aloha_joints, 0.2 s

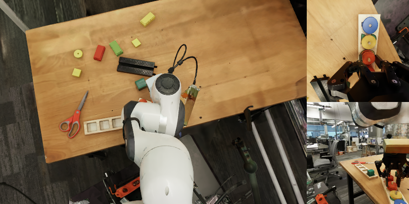R joints -28 -15 -2 -160 1 146 -74, 327 -182 36, 0 0 -100, -70 72 -1, 35. Camera 119 -40 1118, 23 -11 -97, -44 -90 0
[-0.486, -0.254, -0.026, -2.795, 0.017, 2.543, -1.296, 0.44]

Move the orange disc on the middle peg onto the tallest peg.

[-0.491, -0.318, -0.029, -2.802, 0.011, 2.485, -1.298, 0.00]
